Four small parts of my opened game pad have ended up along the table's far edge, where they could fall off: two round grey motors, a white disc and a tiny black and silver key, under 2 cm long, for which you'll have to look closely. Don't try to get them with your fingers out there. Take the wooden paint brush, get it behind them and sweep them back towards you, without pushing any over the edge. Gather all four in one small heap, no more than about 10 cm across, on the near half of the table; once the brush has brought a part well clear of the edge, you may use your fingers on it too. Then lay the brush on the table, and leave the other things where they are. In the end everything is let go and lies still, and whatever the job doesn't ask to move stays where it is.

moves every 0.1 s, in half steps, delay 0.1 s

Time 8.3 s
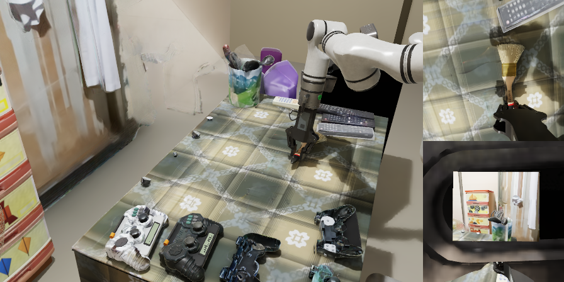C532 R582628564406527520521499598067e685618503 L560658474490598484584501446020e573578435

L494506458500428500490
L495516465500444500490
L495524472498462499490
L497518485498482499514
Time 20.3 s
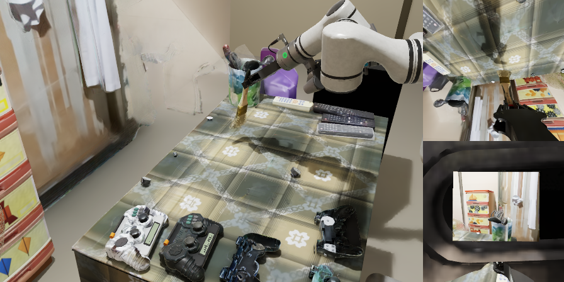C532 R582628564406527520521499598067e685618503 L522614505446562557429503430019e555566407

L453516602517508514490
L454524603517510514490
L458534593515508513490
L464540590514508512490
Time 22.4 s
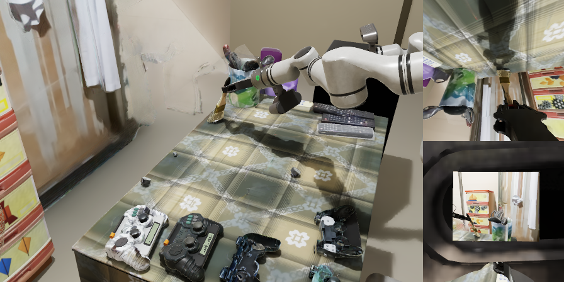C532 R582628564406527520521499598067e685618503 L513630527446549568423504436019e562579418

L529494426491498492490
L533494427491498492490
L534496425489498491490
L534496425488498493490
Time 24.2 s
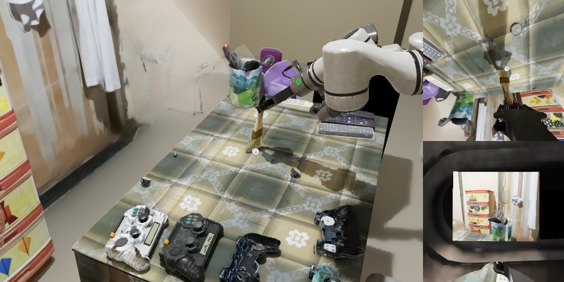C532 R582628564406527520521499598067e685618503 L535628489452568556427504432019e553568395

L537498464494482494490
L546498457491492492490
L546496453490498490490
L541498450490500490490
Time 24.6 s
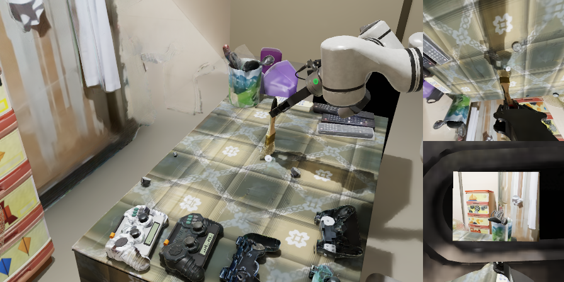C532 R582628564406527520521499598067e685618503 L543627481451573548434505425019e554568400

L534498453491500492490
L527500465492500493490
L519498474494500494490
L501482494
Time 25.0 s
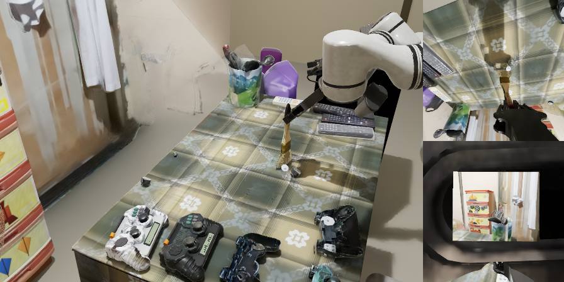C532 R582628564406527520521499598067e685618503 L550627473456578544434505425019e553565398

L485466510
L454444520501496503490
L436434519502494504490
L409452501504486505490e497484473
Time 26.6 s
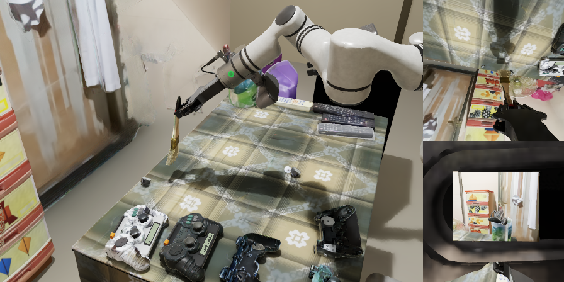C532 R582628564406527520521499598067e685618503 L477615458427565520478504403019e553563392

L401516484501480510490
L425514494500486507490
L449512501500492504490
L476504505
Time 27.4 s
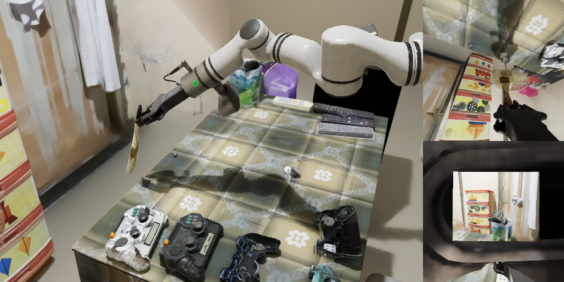C532 R582628564406527520521499598067e685618503 L457618454421560509492504400019e554566404

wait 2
L500514500
L498528499
L500540496
L500542496
L507534495500496500490
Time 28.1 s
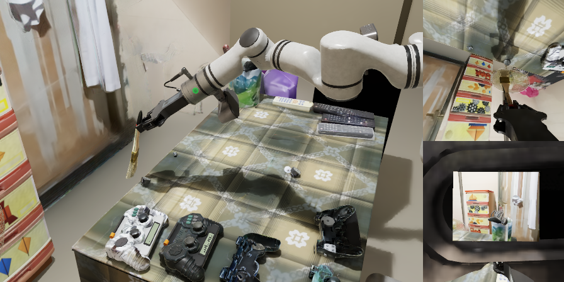C532 R582628564406527520521499598067e685618503 L457623455421560510491504400019e555568405

L516526493
L527514493499494497490
L533506487499490497490
L542500487499488497490
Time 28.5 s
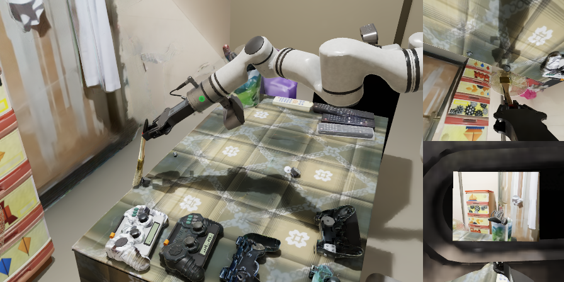C532 R582628564406527520521499598067e685618503 L461627454421561507495505400019e555571404

L549500482498488496490
L561500482499486495490
L568498482499484495490
L575498486499484495490
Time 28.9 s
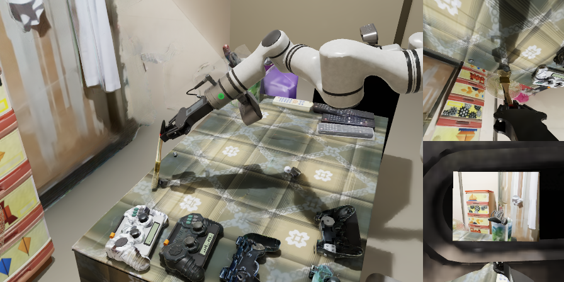C532 R582628564406527520521499598067e685618503 L472627452422563499505505400019e555571403

L580498489500484496490
L582500494500486496490
L581500496499488495490
L582500499499488495490
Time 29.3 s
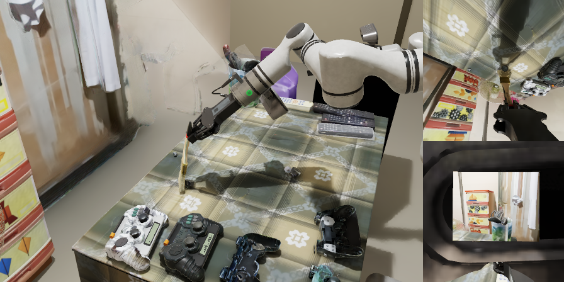C532 R582628564406527520521499598067e685618503 L488627449425565491516505401019e555572405

L582500501501490494490
L584500502501490494490e512518528
L584500502500490496490e514518531
L585502505500492496490
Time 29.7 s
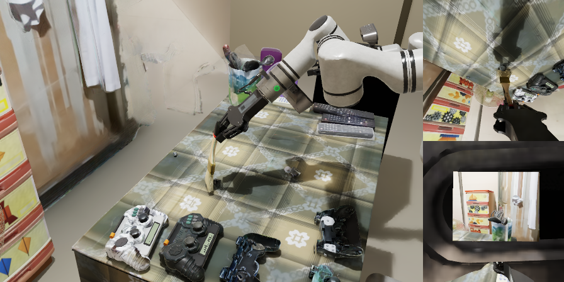C532 R582628564406527520521499598067e685618503 L505627449428568485525505403019e557574411

L584502507501492494490
L579502507501492494490
L574500508500496496490
L558500508499496497490e509486528
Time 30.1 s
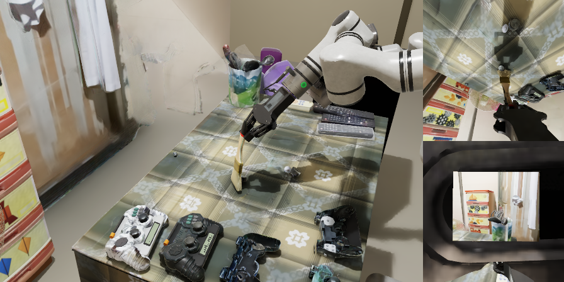C532 R582628564406527520521499598067e685618503 L521627450431570482531505405019e561576417

L544502504e505476524
L520498502
L505498499
hold
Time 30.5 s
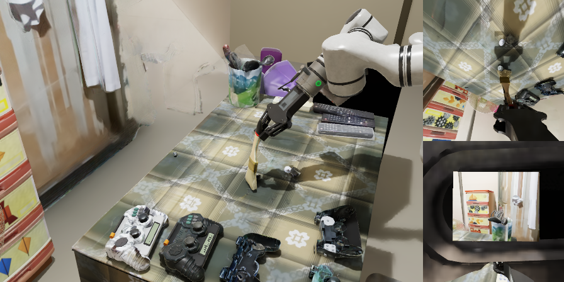C532 R582628564406527520521499598067e685618503 L528627452432571481532505405019e562573421

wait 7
L492496502501504498490
L484492504501510498490
L481494517500522500490
L486500531500534500490e479466469
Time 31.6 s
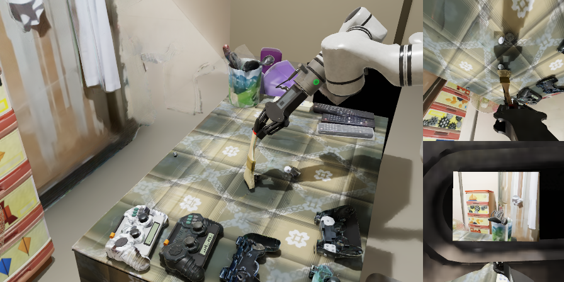C532 R582628564406527520521499598067e685618503 L526626452432571485526504404019e560572419

L510504527502528497490e481466477
L530500515501520494490
L551502504502510489490
L563500495502502485490
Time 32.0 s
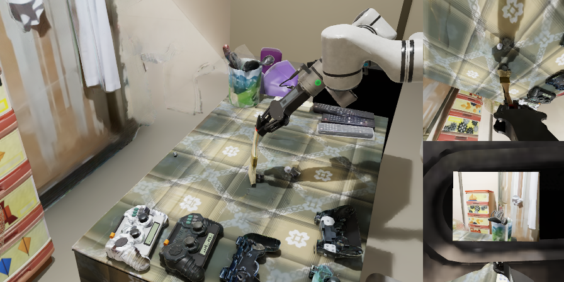C532 R582628564406527520521499598067e685618503 L530626457432574497509505401019e558568416

L564500493502500485490e499474509
L560500496501502487490e498464511
L541496496501502491490
L532498497501502494490
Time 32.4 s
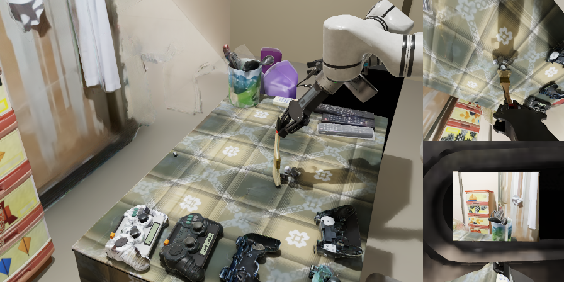C532 R582628564406527520521499598067e685618503 L543627455441580498510505401019e558563417

L506482497
L485468498e490440485
L450444506501500503490e485416473
L427428514501502505490
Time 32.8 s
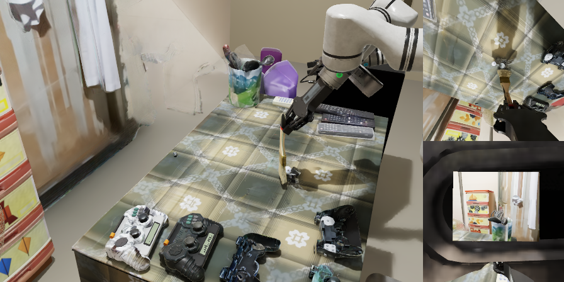C532 R582628564406527520521499598067e685618503 L542623454442581498508504400019e557559416

L410446536502506513490
L403474552501510519490
L401492563503514523490
L402500566502516524490
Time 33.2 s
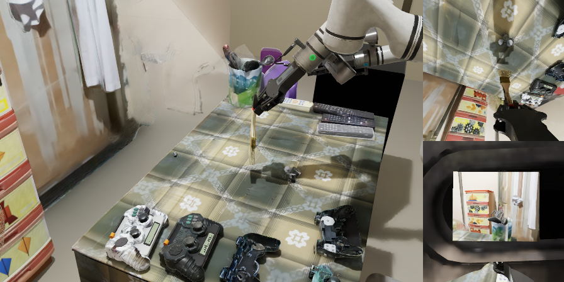C532 R582628564406527520521499598067e685618503 L521614464432573503500504400019e556551414

L401504563501516522490
L403504564503516523490
L400512560505516524490
L404522558503516523490
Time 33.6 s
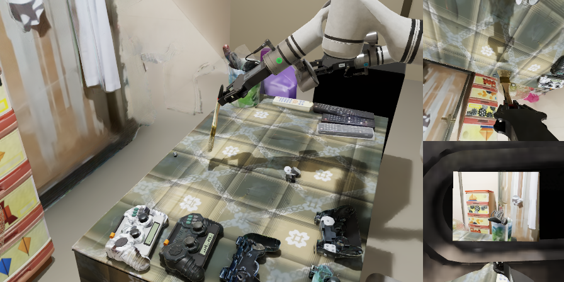C532 R582628564406527520521499598067e685618503 L503614475423563511489505401019e556554415

L410534552502514520490
L417542551503514518490
L439540538502512513490
L459532527501510510490
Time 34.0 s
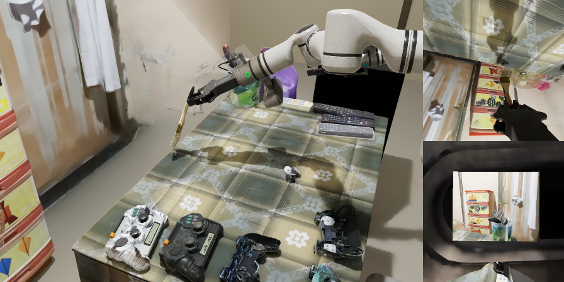C532 R582628564406527520521499598067e685618503 L484620484416551520480504402019e558562417

L481518517501506505490
L497510505
L502502504
hold
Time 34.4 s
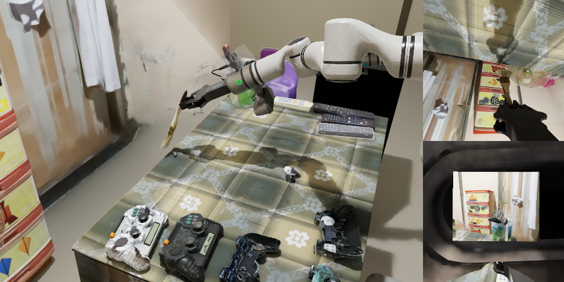C532 R582628564406527520521499598067e685618503 L480623487415548523476504403019e559566418

hold
L500514500
L499526497
L500534496498498499490
L502534497
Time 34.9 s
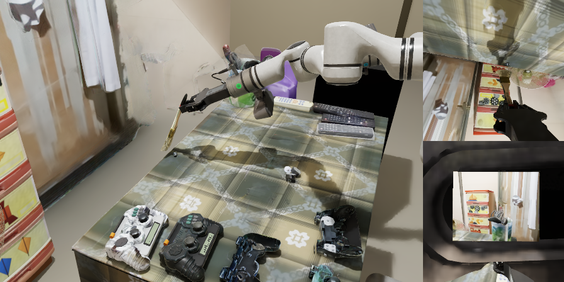C532 R582628564406527520521499598067e685618503 L480626486415548523477504403019e559568419

L514526496
L520518493499500497490
L527506490499500495490
L531504486499498495490
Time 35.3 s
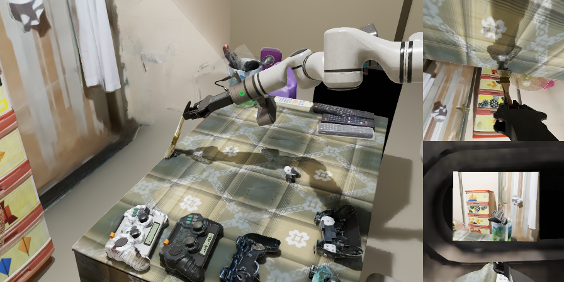C532 R582628564406527520521499598067e685618503 L483630486415549522477504403019e559570419

L539502481500498493490
L546502480500500493490
L552502477498500492490
L559502474496500491490
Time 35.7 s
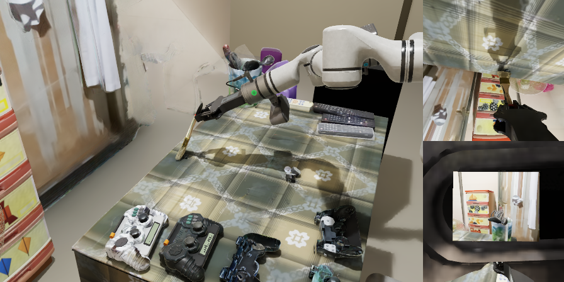C532 R582628564406527520521499598067e685618503 L492630483418552522477504403019e558568415

L564502473497500489490
L568502470497500489490
L571502469497500489490
L573502470497500489490
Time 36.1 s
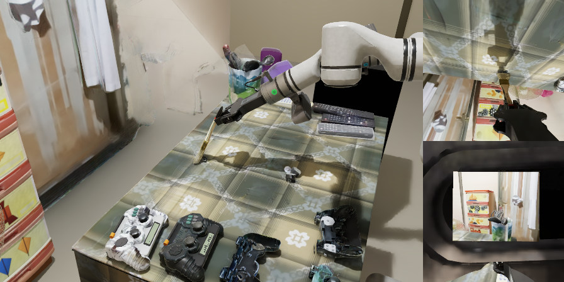C532 R582628564406527520521499598067e685618503 L506630478422558521476504403019e556566412

L573502470497500489490
L573502470497500489490
L572502472497500489490
L573502473497500489490
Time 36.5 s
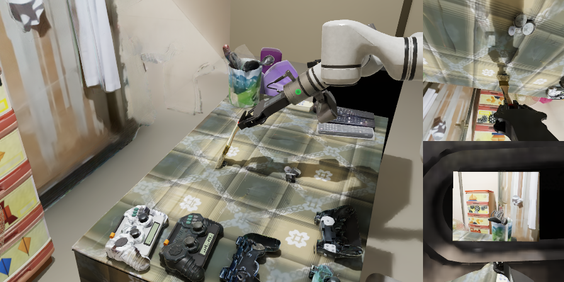C532 R582628564406527520521499598067e685618503 L521630472426564521477504403019e556565412

L570500476497502489490
L565502480497502489490
L549502482498502492490e503512506
L539502488497502494490e505512507
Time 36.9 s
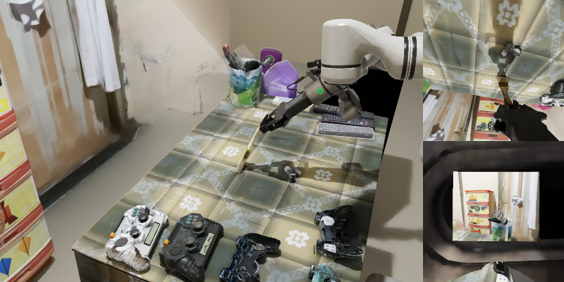C532 R582628564406527520521499598067e685618503 L534630467431569520477505403019e556565413

L521502491
L508504498
L504504500
L503502499
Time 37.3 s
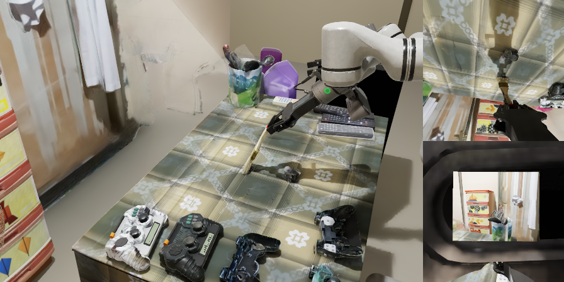C532 R582628564406527520521499598067e685618503 L537630466432571519476504403019e557566414

L503502499
L503504499
L503502499
hold
L513500501497498494490
L525500501493494489490
L538496494491494483490
L549494487494496478490
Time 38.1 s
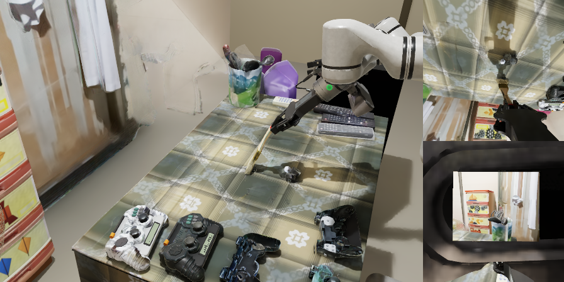C532 R582628564406527520521499598067e685618503 L540630466436575516479503402019e557565415

L552494482496496479490
L549494480496498479490e497470498
L539496485496500484490e495464497
L527494490497500489490
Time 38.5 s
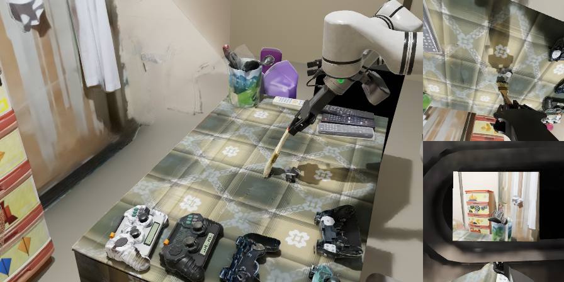C532 R582628564406527520521499598067e685618503 L551630462448585512481502402019e557562416

L504484498
L485474503
L464456507
L458446508e492450477
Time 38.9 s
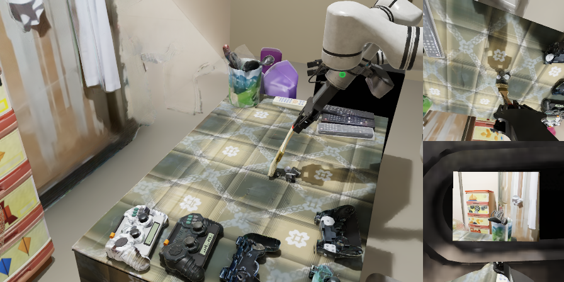C532 R582628564406527520521499598067e685618503 L552626462452587511480501402019e556557415

L459452507e496452479
L466460506
L482476503
L492488502
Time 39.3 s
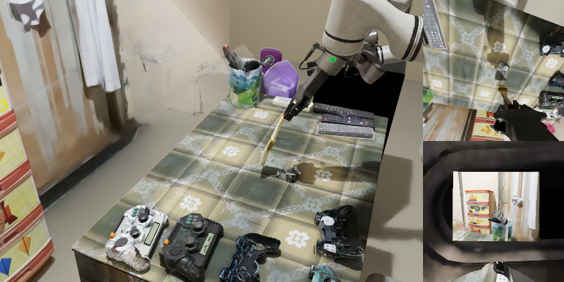C532 R582628564406527520521499598067e685618503 L546619463452587511481502402019e556551412

L496496500
L495496501
L495496501
L495496501
L496496500
L497498501
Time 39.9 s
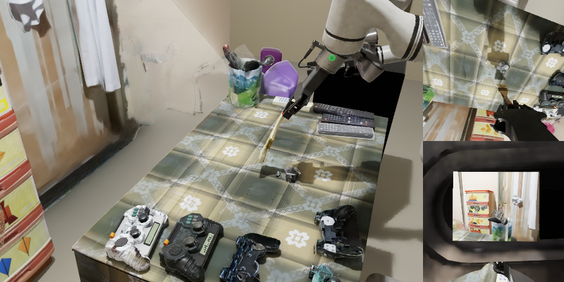C532 R582628564406527520521499598067e685618503 L545618463452587511481502402019e556550412

hold
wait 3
L500502504509486501490
L502502508518472501490
L505506515530452501490
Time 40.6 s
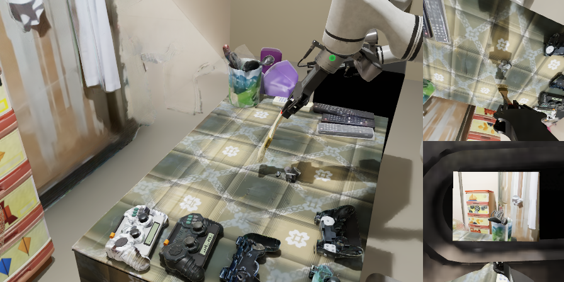C532 R582628564406527520521499598067e685618503 L545618464450586512492509401019e556552413

L505510519541436501490
L505512524547430502490
L507514525549428503490e516522537
L509514524552430502490e517520538
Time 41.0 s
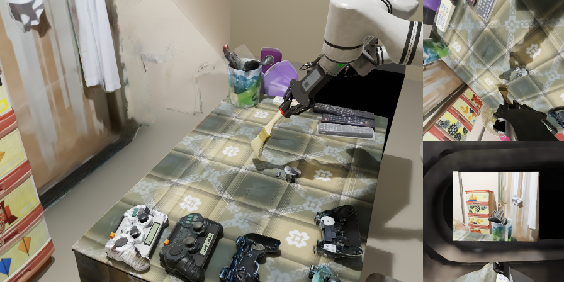C532 R582628564406527520521499598067e685618503 L545620467443582512536538415019e558556418

L507512527555432501490
L507514525556432502490
L508518523556432502490
L508520523557434501490e525528533
